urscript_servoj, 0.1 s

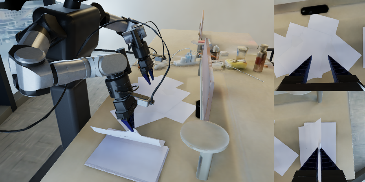R joints -45 -75 43 -121 -61 78 -28, 381 -279 151, 35 -3 -94, -9 -100 -1, 9. L joints -45 60 -44 -131 48 91 22, 359 179 153, 40 -2 -92, -7 -100 -1, 60. Camera 581 -944 694, -23 85 -47, 96 26 0
servoj([-0.7913, -1.3030, 0.7468, -2.1187, -1.0634, 1.3603, -0.4814]) # right
rq_move(234) # right
servoj([-0.7881, 1.0505, -0.7694, -2.2901, 0.8332, 1.5887, 0.3903]) # left
rq_move(108) # left

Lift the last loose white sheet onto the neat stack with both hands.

servoj([-0.6449, -1.3629, 0.7214, -2.0101, -1.0509, 1.1954, -0.6160]) # right
rq_move(255) # right
servoj([-0.6900, 1.2061, -0.6842, -2.3793, 0.8837, 1.5054, 0.4079]) # left
rq_move(107) # left
